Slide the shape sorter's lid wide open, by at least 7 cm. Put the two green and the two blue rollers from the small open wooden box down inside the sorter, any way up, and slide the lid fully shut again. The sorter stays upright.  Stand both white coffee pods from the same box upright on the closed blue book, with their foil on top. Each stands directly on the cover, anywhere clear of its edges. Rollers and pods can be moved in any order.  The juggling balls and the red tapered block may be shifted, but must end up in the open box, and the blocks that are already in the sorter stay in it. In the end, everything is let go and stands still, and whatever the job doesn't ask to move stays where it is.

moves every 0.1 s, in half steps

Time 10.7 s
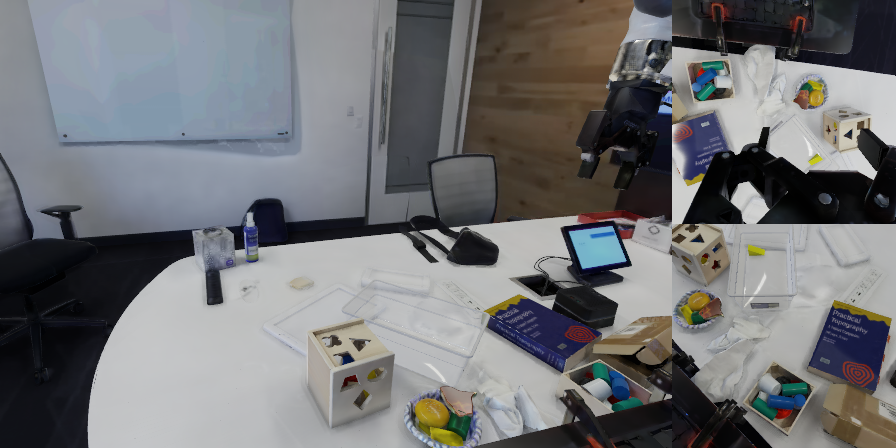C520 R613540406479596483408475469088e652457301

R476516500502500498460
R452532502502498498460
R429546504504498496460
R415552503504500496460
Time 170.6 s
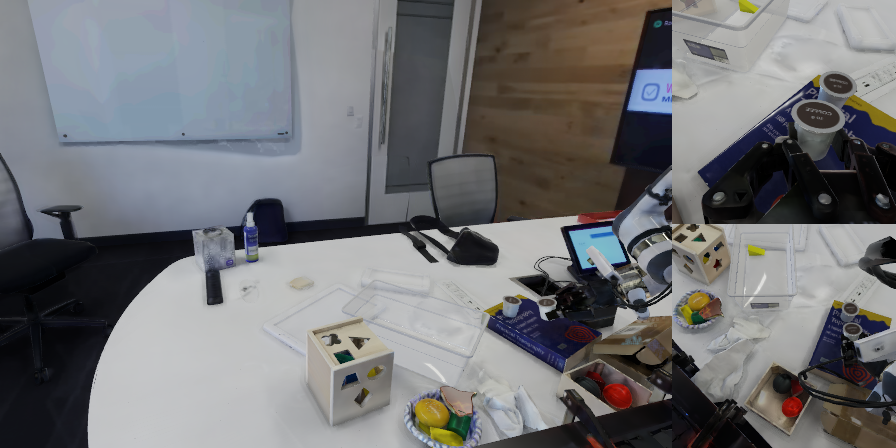C520 R645642473420556522523496597039e676506396

R502508496
R502502496
hold
hold
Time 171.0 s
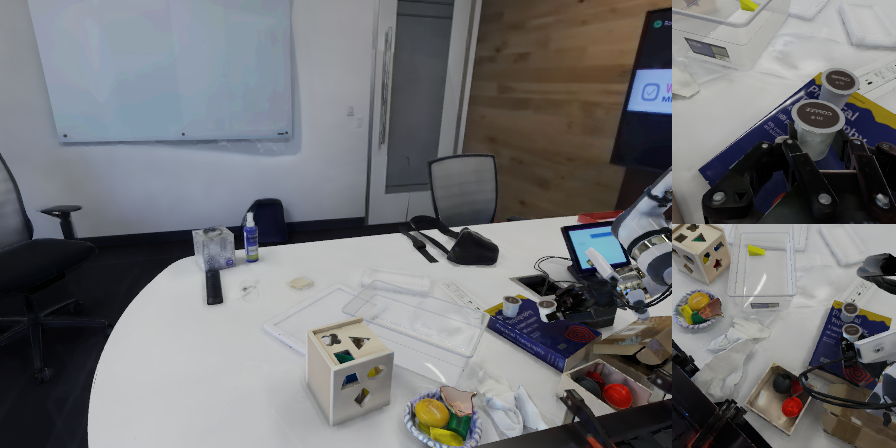C520 R646643473420556521523497597039e677506396

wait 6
R498508498
R500516498
R500522496
R498526498
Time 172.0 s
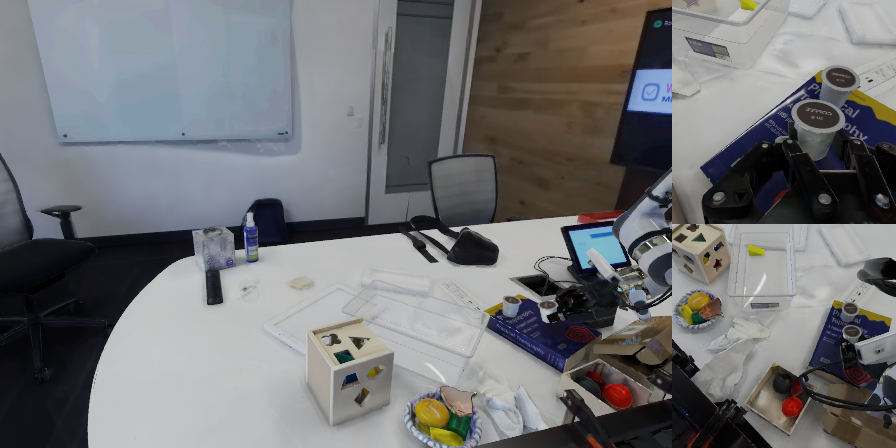C520 R646643472420557521524498597039e677507396

R496528498498500500490
R498530502
R498532504
R499532506
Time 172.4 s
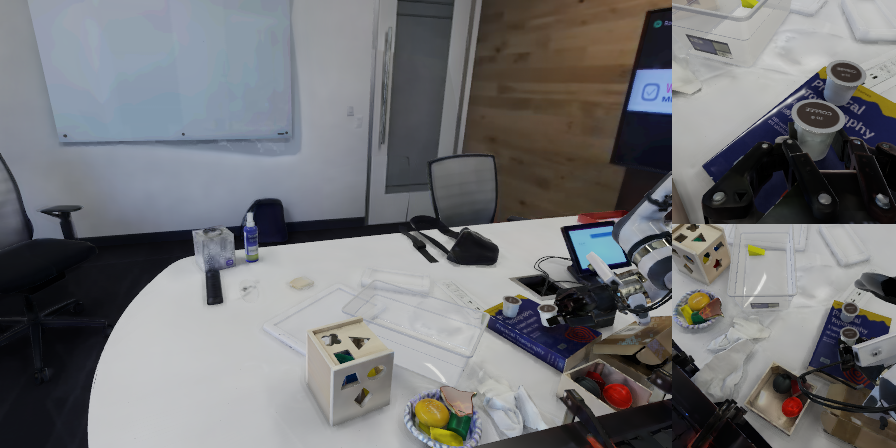C520 R646645471420556520524499597039e677508396

R499526506
R499522508
R499518508
R499514508
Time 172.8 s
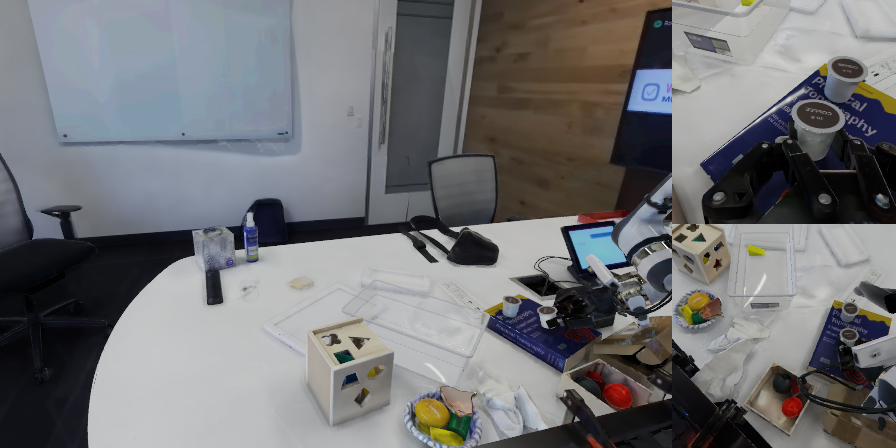C520 R646647471420556520524499597039e677510397

R498514506
R498514506
R498514504
R500512504
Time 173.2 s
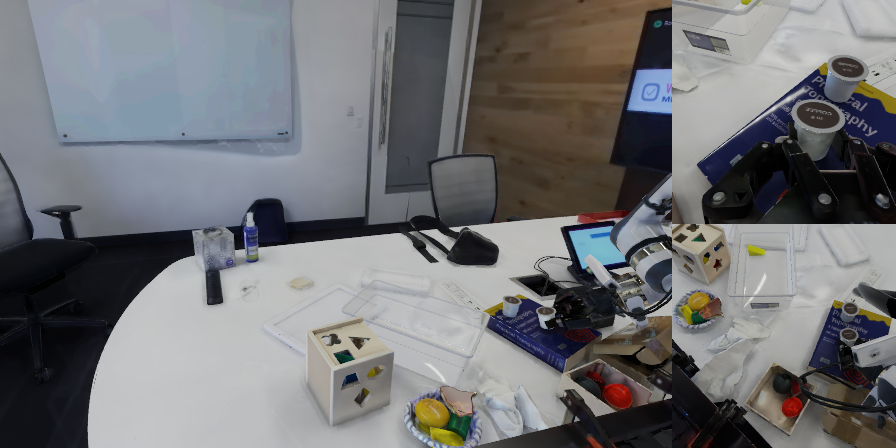C520 R646648472420556520524499597039e677510397

R502508502
R502504502
hold
hold
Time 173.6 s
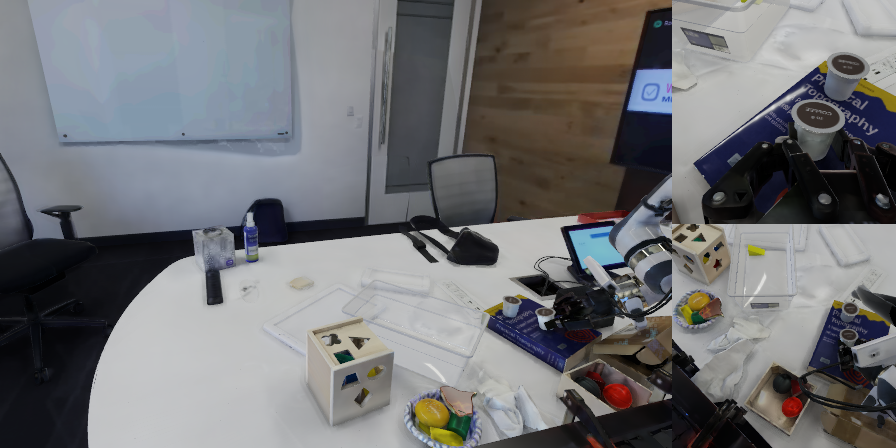C520 R646648472420557520524499597039e677511397

R502500500502500498523
R500500498502500498523
R500500498502500498523
R498498498502500500516
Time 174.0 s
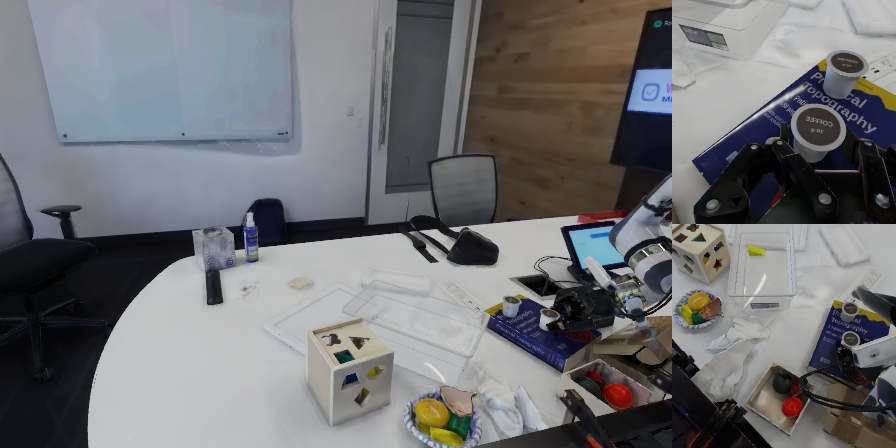C520 R646649472421557520524498597058e677511397

R498496498500500500508
R496496498
R496496498
R496496498
R498496498
R498496498
R498496498
R498496498
R519476494
R537456489
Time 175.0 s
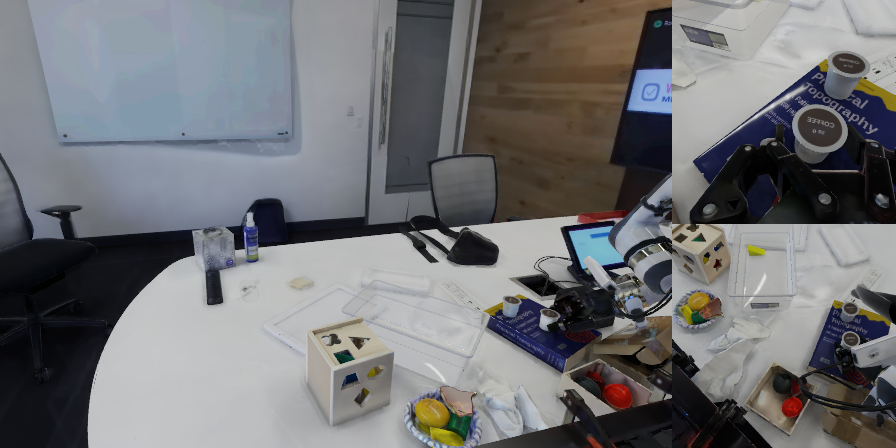C520 R646648472421557520523498597062e677510397

R547430488
R550410482
R538394479
R528388478
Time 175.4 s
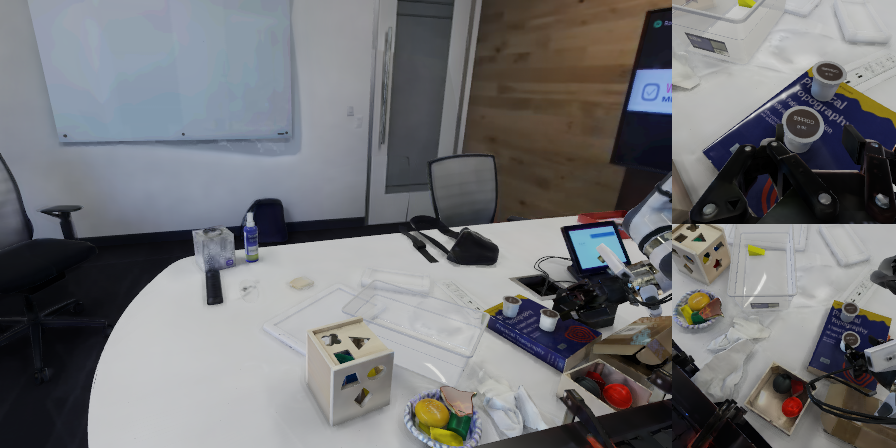C520 R653638473422558522524496597062e677503394

R518388475496500504500
R514388475496498504500
R510418475496498504500
R508448477494498503500
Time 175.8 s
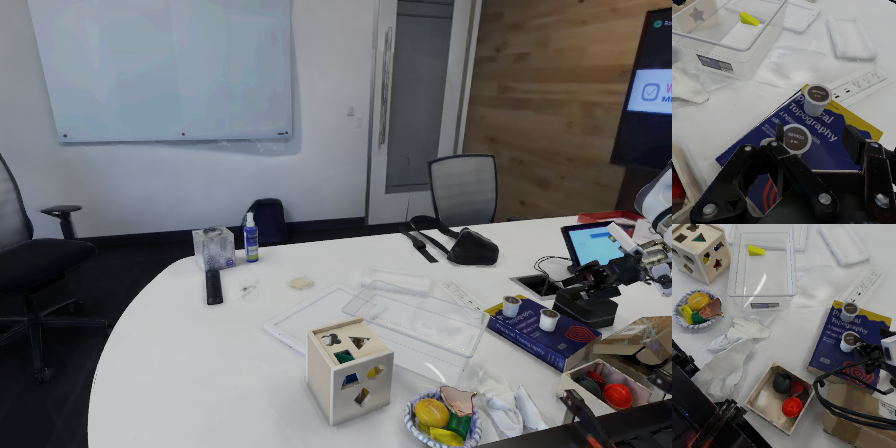C520 R655624472422558523524495597062e676493390

R506474478494500503500
R504490480494500505500
R503494484496498506500
R505494488496500504500
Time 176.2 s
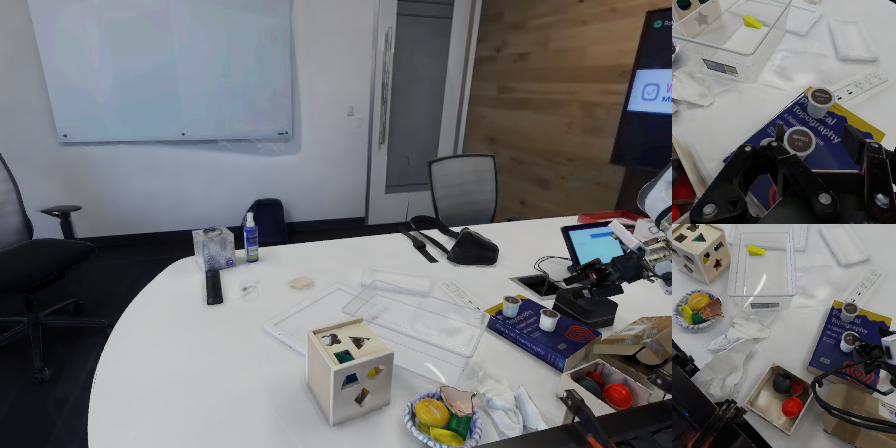C520 R654623470421558522524497597062e675491388

R507492493
R504494496
R502494498
R500496500
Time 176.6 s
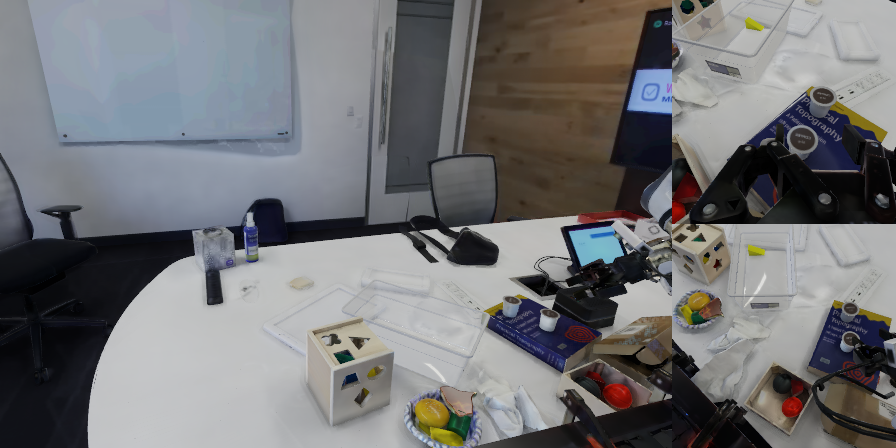C520 R655622470421557521524498597062e676491388

hold
hold
hold
hold
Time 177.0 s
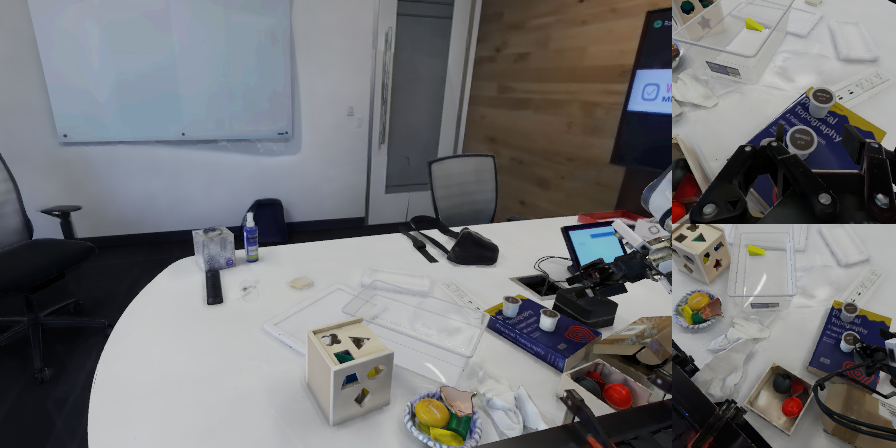C520 R655622470421557521524498597062e676491388

hold
hold
hold
hold
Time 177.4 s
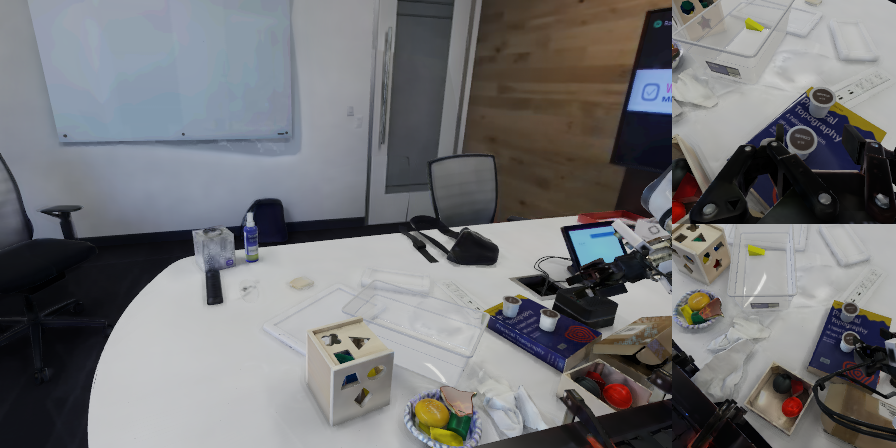C520 R655622470421557521524498597062e676491388

hold
hold
hold
hold
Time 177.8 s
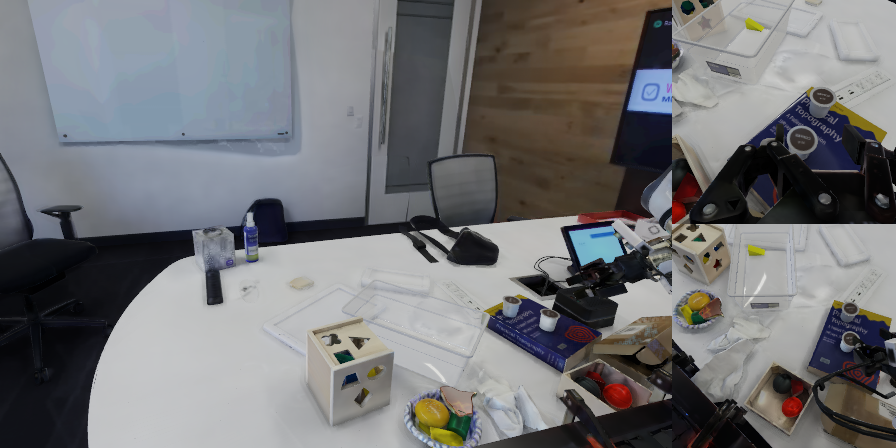C520 R655622470421557521524498597062e676491388

hold
hold
hold
hold
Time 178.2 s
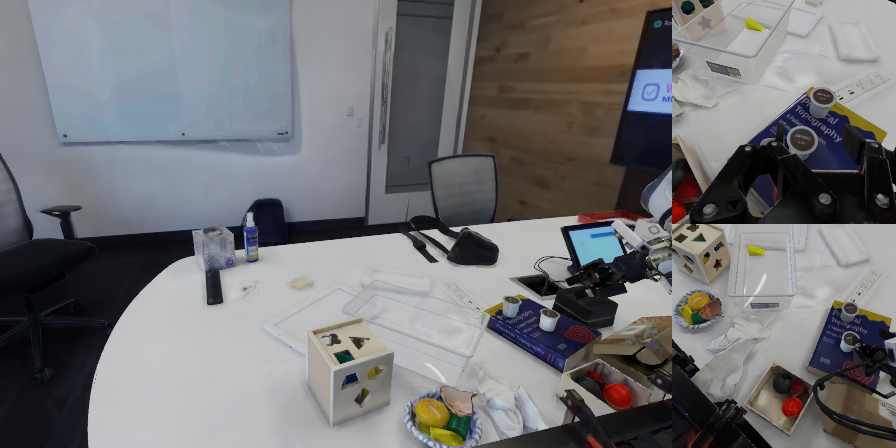C520 R655622470421557521524498597062e676491388

done
